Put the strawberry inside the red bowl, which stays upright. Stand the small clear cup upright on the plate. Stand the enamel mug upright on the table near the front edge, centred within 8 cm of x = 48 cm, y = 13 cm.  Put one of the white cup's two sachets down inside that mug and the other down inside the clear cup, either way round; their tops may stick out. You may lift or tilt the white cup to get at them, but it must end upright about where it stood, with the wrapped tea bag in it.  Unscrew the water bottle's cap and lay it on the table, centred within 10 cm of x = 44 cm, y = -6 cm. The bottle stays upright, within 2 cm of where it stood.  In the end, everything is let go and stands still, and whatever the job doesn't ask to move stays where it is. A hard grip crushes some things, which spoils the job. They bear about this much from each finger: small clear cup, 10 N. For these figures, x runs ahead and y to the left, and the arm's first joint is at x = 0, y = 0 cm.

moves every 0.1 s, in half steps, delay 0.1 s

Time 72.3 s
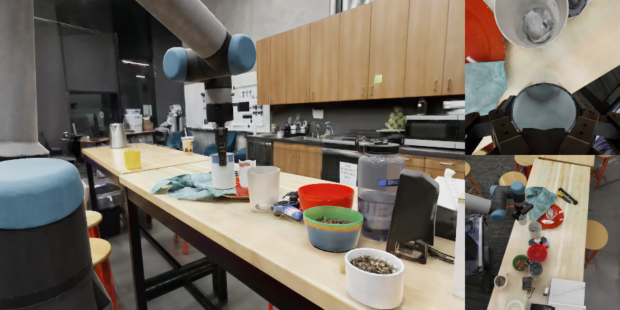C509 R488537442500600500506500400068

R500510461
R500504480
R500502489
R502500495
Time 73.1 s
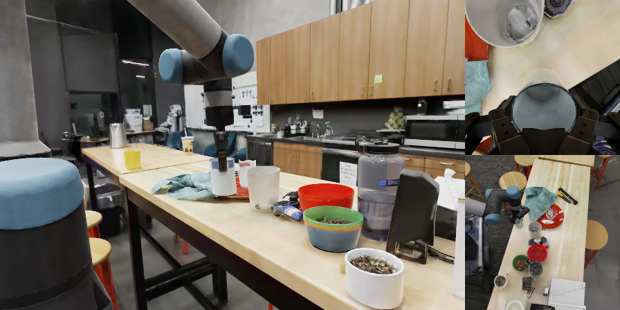C509 R488539437500600500506500400068

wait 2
R499512502
R499524502
R499536502
R498544499
R498542499
R498544499
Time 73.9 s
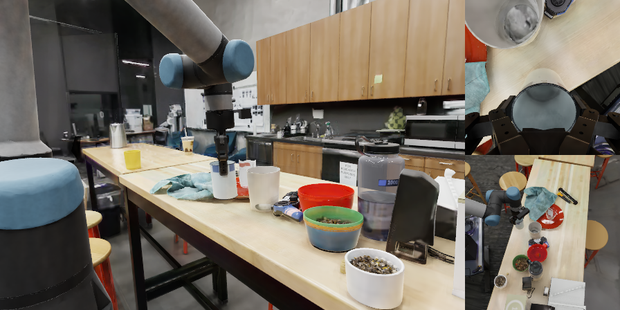C509 R488542437500600500506500400068

R498546499
R498550499
R498552499
R498546499
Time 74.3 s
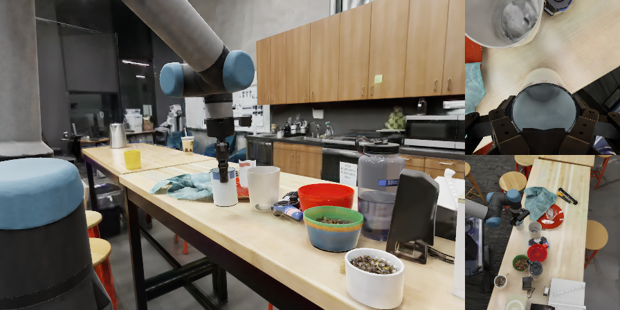C509 R488547437500600500506500400068

R498542499
R498538499
R497534501
R497530501
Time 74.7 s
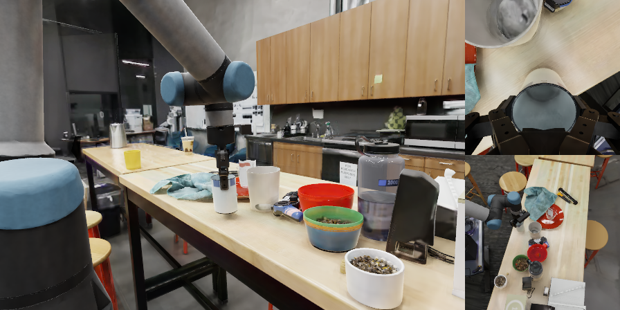C509 R488552437500600500506500400068

R497526501
R498522499
R498516499500498500517
R498512499500498500517
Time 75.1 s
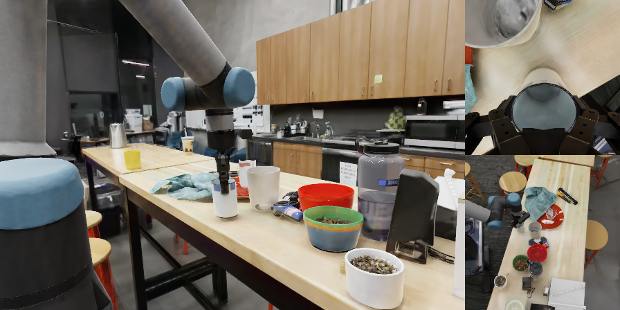C509 R488554437500600500506500400068

R498510499500498500517
R498508499499500502517
R498494499499500502515
R498482499
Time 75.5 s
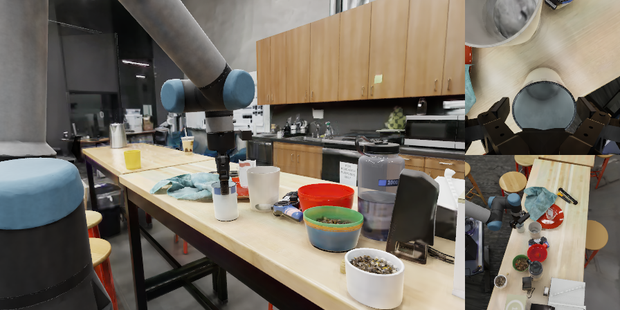C509 R488555437500600500507500400084

R497468501
R499458502
R501450503
R501446503
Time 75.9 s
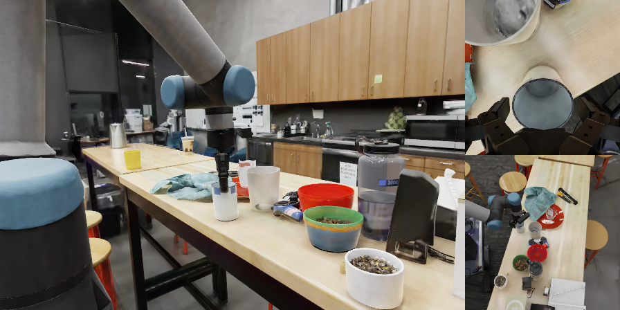C509 R488552437500600499507500400084

R501456503
R501466503
R501478503
R501486503
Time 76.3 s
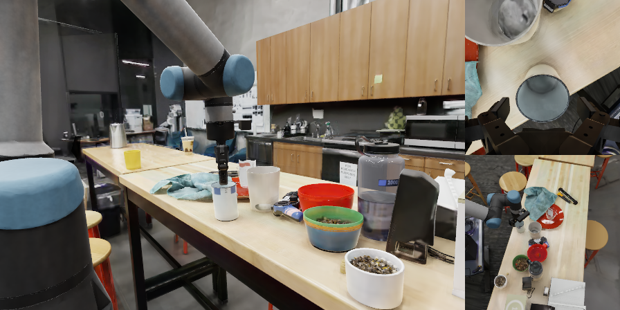C509 R488548437499600499507499400084

R501490503
R503492503
R503492503
R501494503
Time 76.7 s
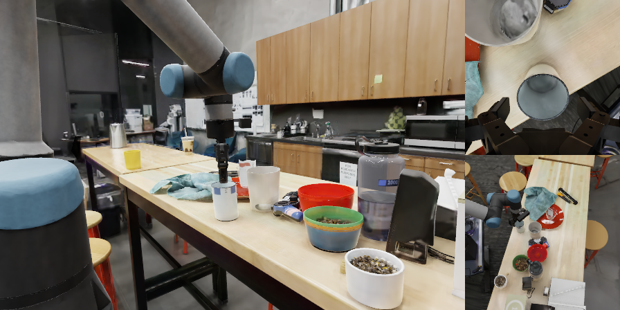C509 R488547437500600500507500400084

hold
hold
hold
hold
